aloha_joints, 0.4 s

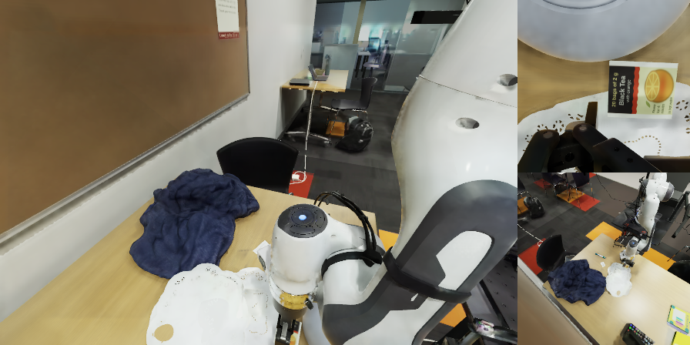R joints 19 51 -3 -117 11 169 4, 527 136 35, 0 0 -100, -2 100 0, 81. Camera 513 365 604, 27 -79 -55, -95 -32 -1
[0.330, 0.896, -0.051, -2.044, 0.195, 2.947, 0.068, 0.92]

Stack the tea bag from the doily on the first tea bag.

[0.329, 0.915, -0.048, -2.039, 0.198, 2.958, 0.076, 0.91]
